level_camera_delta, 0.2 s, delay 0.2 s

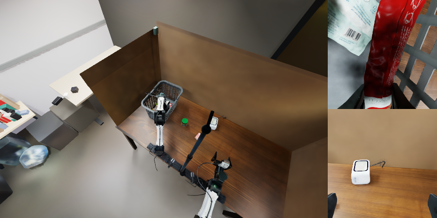R 483 1071 263, 43 -1 90, 90 2 -43, 104. L 34 1170 768, 35 94 -6, 89 -35 -29, 27. Camera 1274, 0 82 57, 100 0 0

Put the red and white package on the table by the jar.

R500500500 L493493505503501500496
